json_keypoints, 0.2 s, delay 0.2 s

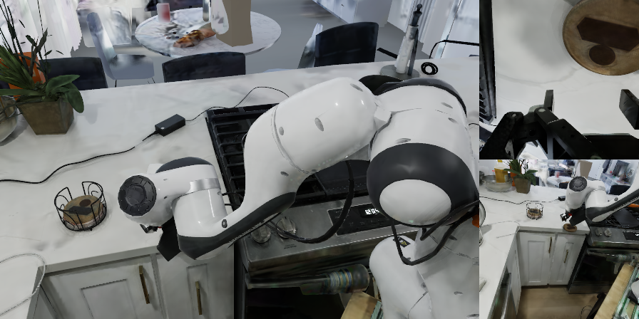R 589 21 69, 34 -53 -78, 36 84 -41, 66. Camera 75 481 767, 44 -65 -62, -82 -57 1
{"arm": {"points": [547.8, 85.0, 162.4, 573.2, -14.8, 87.1, 604.1, 57.4, 51.3]}}

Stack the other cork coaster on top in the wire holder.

{"arm": {"points": [500.5, 130.4, 136.5, 540.0, 16.8, 94.3, 558.1, 77.2, 36.1]}}
